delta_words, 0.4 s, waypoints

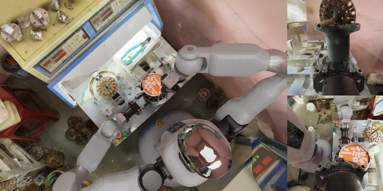R 80 1043 154, -26 94 -23, -68 -1 73, 4. L 12 1299 163, 69 35 63, 68 0 -74, 45. Camera 1344, -1 99 13, 100 1 0

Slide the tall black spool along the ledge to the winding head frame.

R right 0 tipaway 0 close 4 L right 24 up 1 away 19 tipaway 0 close 1
